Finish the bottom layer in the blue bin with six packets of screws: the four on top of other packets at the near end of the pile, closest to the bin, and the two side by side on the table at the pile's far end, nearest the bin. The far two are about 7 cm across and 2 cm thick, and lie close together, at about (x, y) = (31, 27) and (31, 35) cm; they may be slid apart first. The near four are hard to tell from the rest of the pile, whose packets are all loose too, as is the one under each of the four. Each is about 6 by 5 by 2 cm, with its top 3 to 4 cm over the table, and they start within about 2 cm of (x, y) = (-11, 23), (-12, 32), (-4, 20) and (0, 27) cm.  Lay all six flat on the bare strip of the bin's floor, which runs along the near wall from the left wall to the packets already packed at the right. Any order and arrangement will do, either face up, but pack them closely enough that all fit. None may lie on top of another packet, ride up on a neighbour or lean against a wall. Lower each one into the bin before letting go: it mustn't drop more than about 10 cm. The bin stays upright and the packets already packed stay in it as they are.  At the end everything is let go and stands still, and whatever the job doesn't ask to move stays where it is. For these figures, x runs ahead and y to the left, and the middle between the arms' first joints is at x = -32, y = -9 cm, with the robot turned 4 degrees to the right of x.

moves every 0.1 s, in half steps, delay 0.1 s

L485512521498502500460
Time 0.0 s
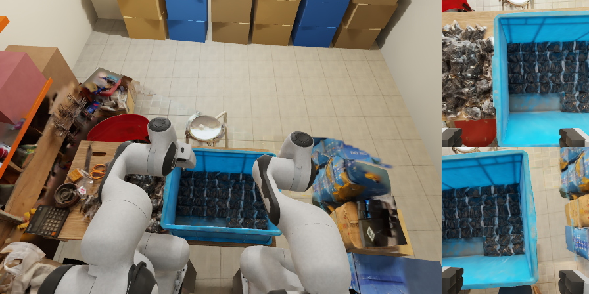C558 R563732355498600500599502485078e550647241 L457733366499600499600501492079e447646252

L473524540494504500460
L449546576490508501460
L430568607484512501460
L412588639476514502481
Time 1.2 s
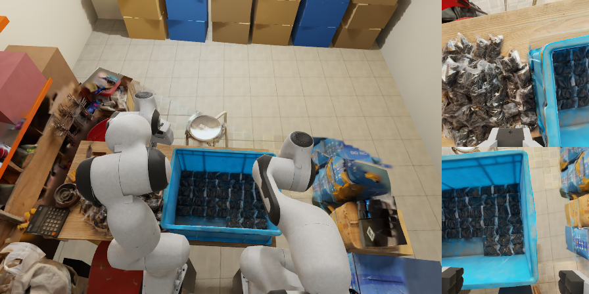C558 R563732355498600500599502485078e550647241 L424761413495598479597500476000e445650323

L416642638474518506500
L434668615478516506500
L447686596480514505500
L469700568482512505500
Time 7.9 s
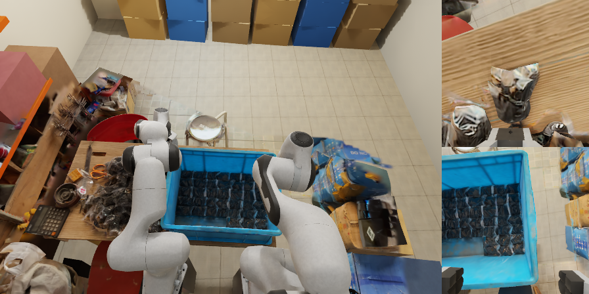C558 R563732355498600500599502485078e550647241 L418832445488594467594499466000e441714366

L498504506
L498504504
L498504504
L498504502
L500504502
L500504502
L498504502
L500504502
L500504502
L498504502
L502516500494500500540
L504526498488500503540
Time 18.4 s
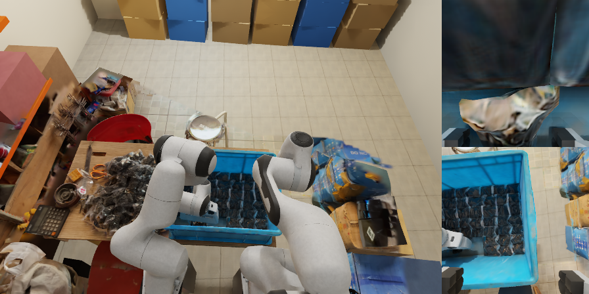C558 R563732355498600500599502485078e550647241 L480845338492587451599502488066e475689356

L502496498
L504466498
L504436498
L503388508500498500500
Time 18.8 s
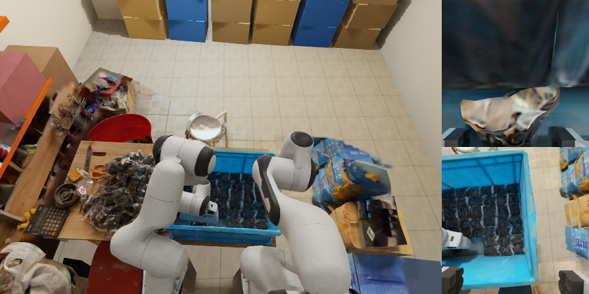C558 R563732355498600500599502485078e550647241 L480844338493587451599502488066e474685355

L501346518502494500500
L498306532502490502500
L497282542506486502500
L493272545506482502500
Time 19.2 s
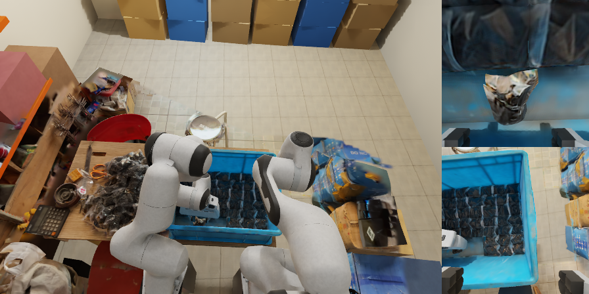C558 R563732355498600500599502485078e550647241 L481825344495587451600500491066e469670344

L493274543508480501500
L485282543508480503500
L479292546508480503500
L454318561508480503500
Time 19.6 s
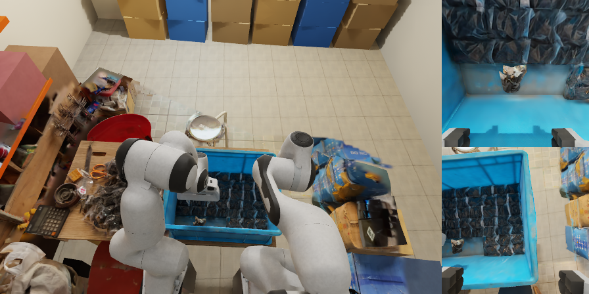C558 R563732355498600500599502485078e550647241 L481795354500589454600499499066e460649322

L430342579508482503500
L395388600506484506500
L372426616502488506500
L358464623498492506500
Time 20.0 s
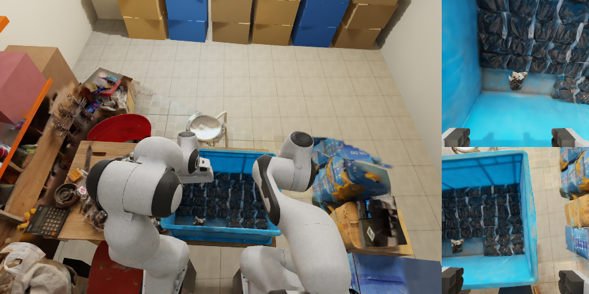C558 R563732355498600500599502485078e550647241 L470774368505592460600498508066e453642308

L353490627496494506500
L353506631494496506500
L355518633492496507500
L356520637492496507500
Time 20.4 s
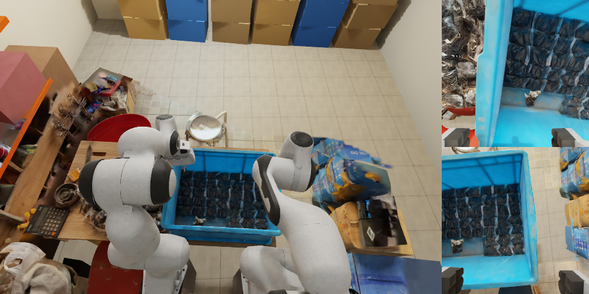C558 R563732355498600500599502485078e550647241 L449771386508593464599497512066e448645315

L356520639492496507500
L354516639492498507500
L352514639492498507500
L350514639493498509500
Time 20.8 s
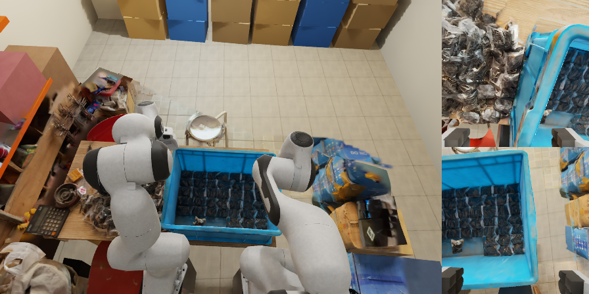C558 R563732355498600500599502485078e550647241 L428772405509593465599496516066e443653330

L350516641493498509500
L356540637493496509500
L361564634492496507500
L386612615492494507500
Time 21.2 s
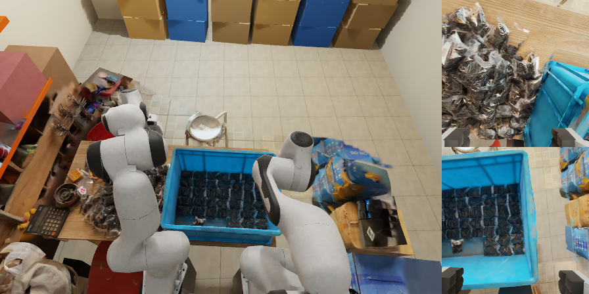C558 R563732355498600500599502485078e550647241 L408775424509594466598497518066e437666344

L411650599492494505500
L449680570492494505500
L476694550494494502500
L495692536498494502500
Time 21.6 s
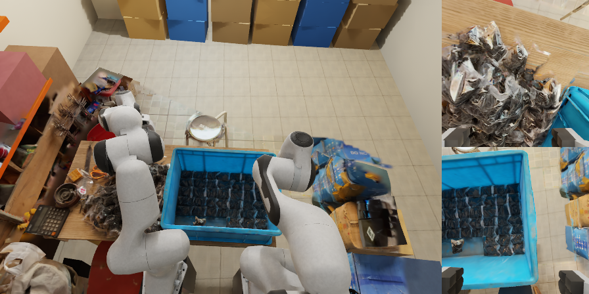C558 R563732355498600500599502485078e550647241 L397798434510593465598498521066e431687357

L500680530500494504500
L500650524500492504500
L498624524500492506500
L494586523500492506500
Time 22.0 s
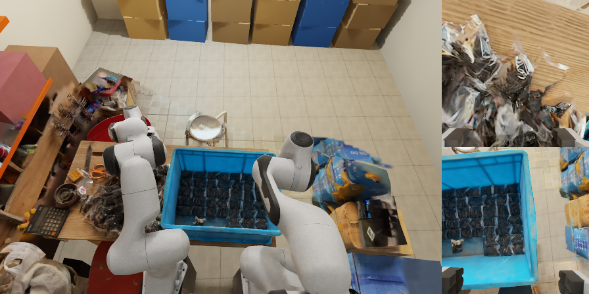C558 R563732355498600500599502485078e550647241 L399824436510593465598497521066e429705363

L494558523500492506500
L493528521500492506500
L493508519500494504500
L493498515500494504500
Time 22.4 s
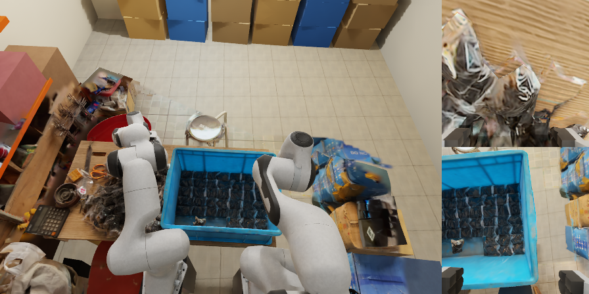C558 R563732355498600500599502485078e550647241 L399832437510593465598497522066e428714364

L495494510500494504500
L494496506498494504500
L496496504498494504500
L496498504498496504500
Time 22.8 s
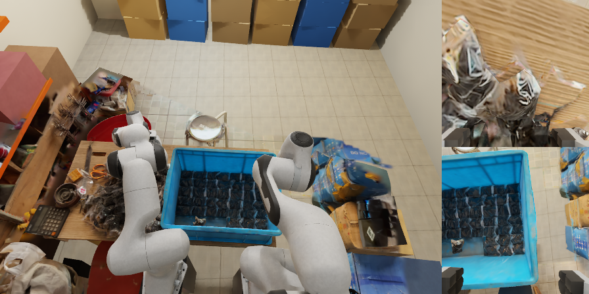C558 R563732355498600500599502485078e550647241 L398832438510594466597498523066e428714364

hold
hold
hold
hold
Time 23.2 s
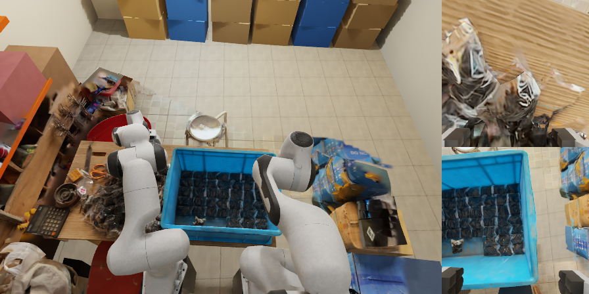C558 R563732355498600500599502485078e550647241 L398832439510594466597498525066e428715364

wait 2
L498498498
L498498498
L496520502502506502494
L496544506506510504494
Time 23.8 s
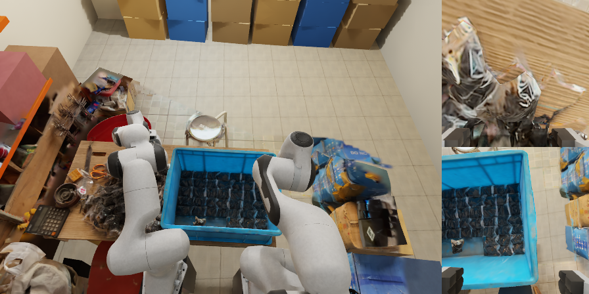C558 R563732355498600500599502485078e550647241 L398832439510593466597499524065e428716364

L497558508508512503489
L499568510510514503489
L501562508510512501489
L503552508508510499489
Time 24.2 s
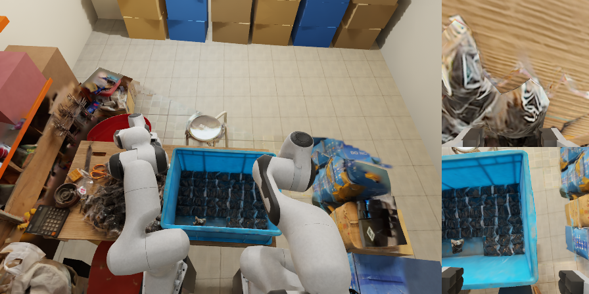C558 R563732355498600500599502485078e550647241 L397840438507594467598500521038e428720364

L501542508506508500489
L501536510506508498489
L501528508506506498489
L500526504504506498489
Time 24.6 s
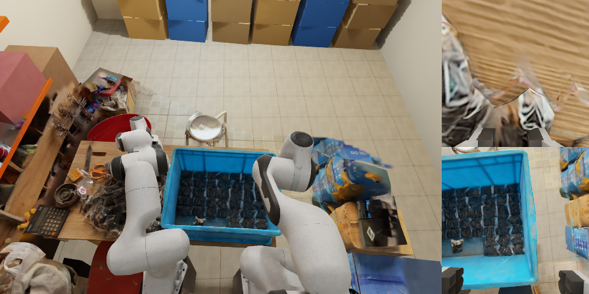C558 R563732355498600500599502485078e550647241 L397843439506595468598501520020e428724364

L502524502504506498489
L500524500504504498496
L516524497504504498495
L530524494502504498500
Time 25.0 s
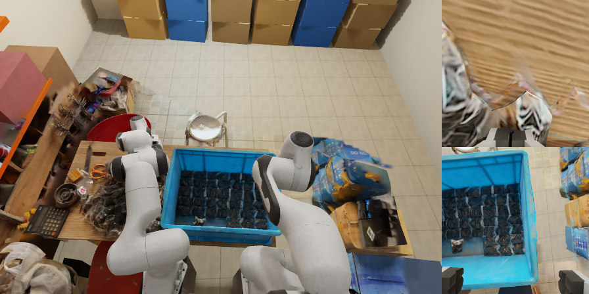C558 R563732355498600500599502485078e550647241 L397844440506595469598501519000e428725364

L543524491
L555524490
L565522487
L569522483
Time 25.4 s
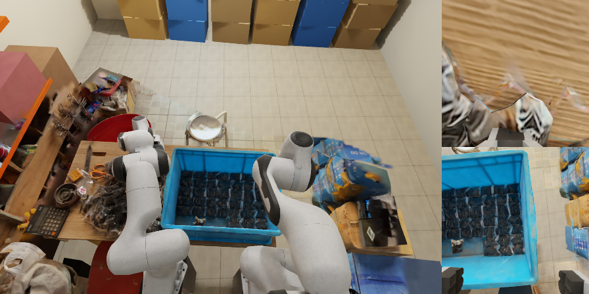C558 R563732355498600500599502485078e550647241 L400844440505595468598501518000e429725365

L575522479
L576522474
L576524472
L576524470
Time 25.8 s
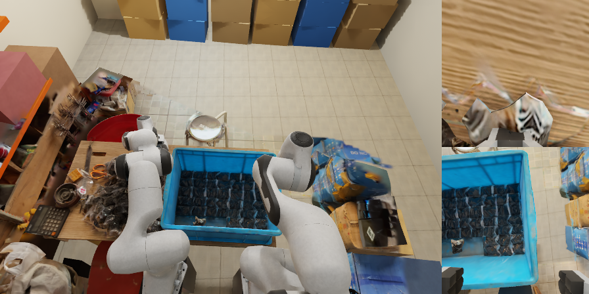C558 R563732355498600500599502485078e550647241 L407844441504595469599502517000e432723365

L562524469
L550524470
L530508474
L516492477502498494500
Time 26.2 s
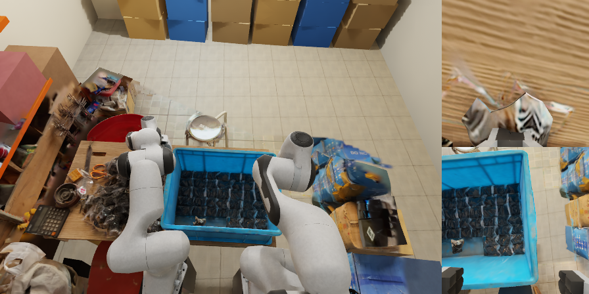C558 R563732355498600500599502485078e550647241 L410844441504595469599502517000e434722366

L511466479500498494500
L505440482498498494500
L503428484496498494500
L501418486493500492500
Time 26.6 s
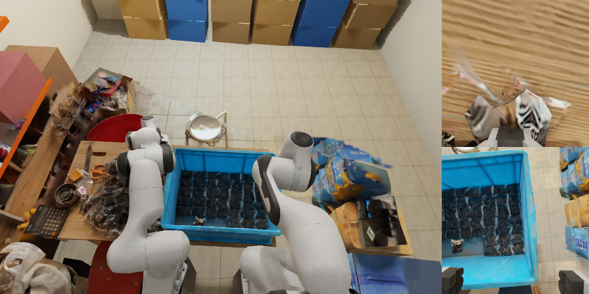C558 R563732355498600500599502485078e550647241 L410841440504595468598502517000e434719366

L503434484496500494500
L505454484498500494500
L507474479
L508486477
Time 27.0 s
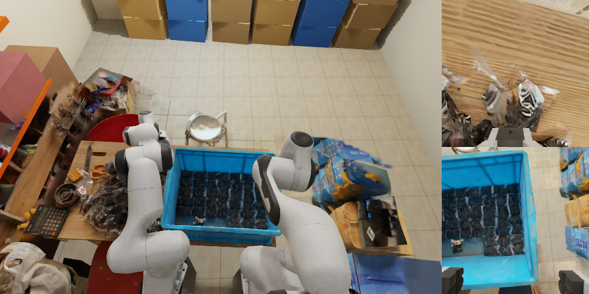C558 R563732355498600500599502485078e550647241 L410834441505594467598501518000e434715365

L509488479
L507486483
L507486485
L507490485
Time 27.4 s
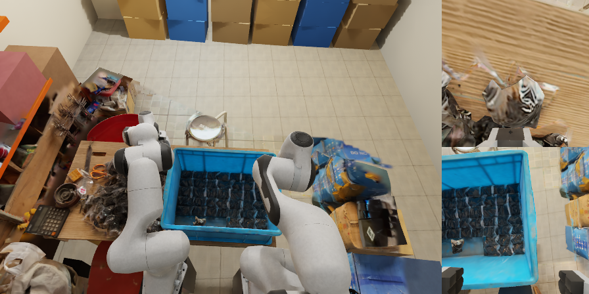C558 R563732355498600500599502485078e550647241 L410833440506594467598501518000e434713365

L507498485
L503506486
L501512492
L500510498
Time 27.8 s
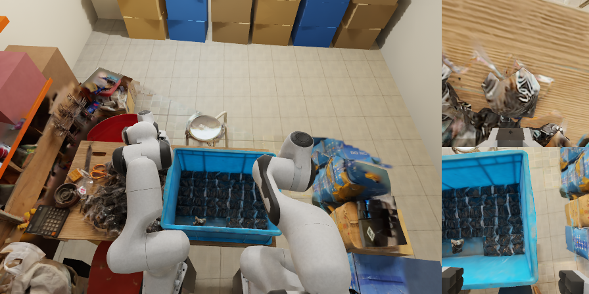C558 R563732355498600500599502485078e550647241 L411832438507594466598499517000e433710365

L500506502
L498504506
L498502506
L498502506
L498502506
L498502506
L498502506
L500504506
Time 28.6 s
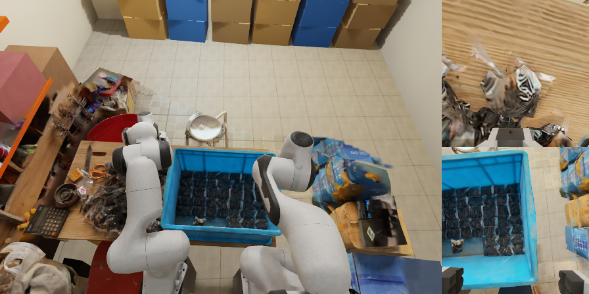C558 R563732355498600500599502485078e550647241 L411832438507594467598499517000e433710365

L500504504
L500506502
L500506500
L500506500
L500506500
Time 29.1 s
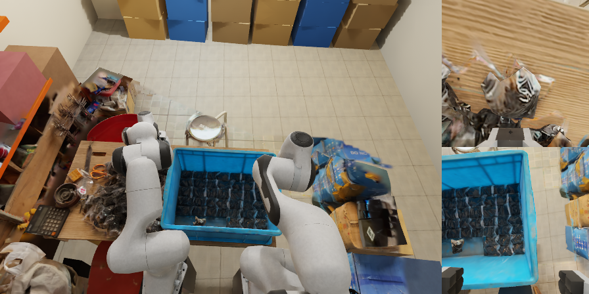C558 R563732355498600500599502485078e550647241 L411832438507594467598499517000e433710365

hold
hold
hold
hold
